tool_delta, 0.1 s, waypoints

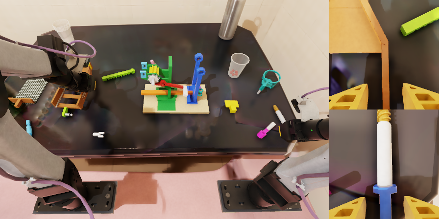R 424 530 284, -4 89 45, 100 0 7, 35. L -295 497 456, 6 84 53, 99 0 -10, 31. Camera 547, 0 82 57, 100 0 0

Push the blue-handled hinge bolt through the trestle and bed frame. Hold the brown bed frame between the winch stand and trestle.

R500500500499500501494 L499499500500500500495
